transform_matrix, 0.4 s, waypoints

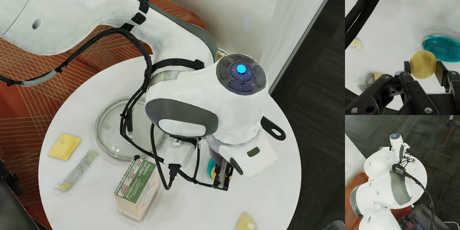R 552 -459 81, 2 -2 -100, 82 57 0, 40. Camera 253 -644 875, 34 39 -86, 75 -66 0
matrix: -0.574 0.819 0.018 0.552 0.818 0.574 -0.022 -0.459 -0.028 0.002 -1.000 0.081; gripper: 0.040

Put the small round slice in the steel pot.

matrix: -0.528 0.843 0.105 0.655 0.826 0.538 -0.170 -0.345 -0.200 -0.003 -0.980 0.175; gripper: 0.000
